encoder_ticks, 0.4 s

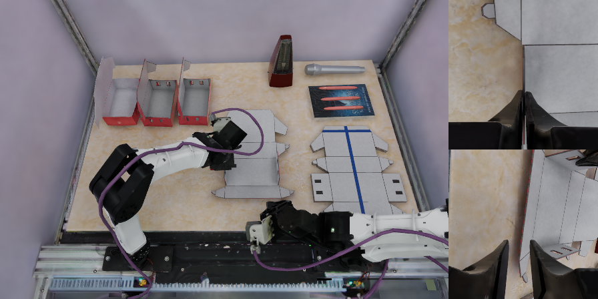R joints 79 53 17 -5 21 -45, 129 -80 77, 47 63 -62, 72 13 68, 23. L joints -46 101 65 -29 -18 -42, 289 53 55, 48 -7 -87, -1 -100 7, 2. Camera -165 19 969, 49 3 -87, 0 -100 -4
2948,2647,2236,1993,2290,1541,23,1528,3200,2785,1720,1843,1566,2

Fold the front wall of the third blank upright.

3022,2795,2186,2184,2507,1610,24,1531,3200,2781,1730,1845,1570,0
